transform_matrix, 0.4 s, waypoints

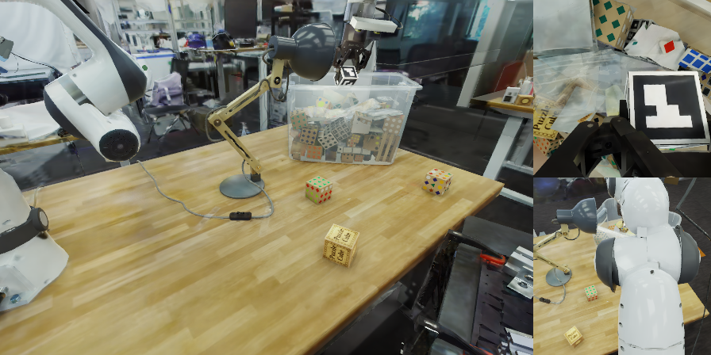R 635 -436 297, 6 10 -99, 62 78 12, 57. Camera 241 478 452, 56 -66 -50, -77 -63 -2
matrix: -0.782 0.621 0.059 0.635 0.623 0.775 0.101 -0.436 0.017 0.116 -0.993 0.297; gripper: 0.057

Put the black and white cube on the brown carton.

matrix: -0.777 0.626 0.060 0.589 0.629 0.770 0.109 -0.411 0.022 0.122 -0.992 0.367; gripper: 0.017
